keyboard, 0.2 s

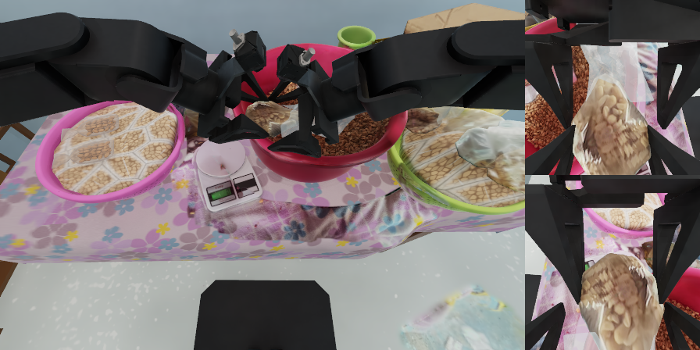R 24 256 251, -76 62 18, 0 -27 96, 85. L 0 246 253, 77 61 17, 0 27 -96, 58. Base. Camera 529, 1 86 51, 100 -1 0

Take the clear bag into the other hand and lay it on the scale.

R> d11 r2 s7 k1 L> r1 w2 q1 x5
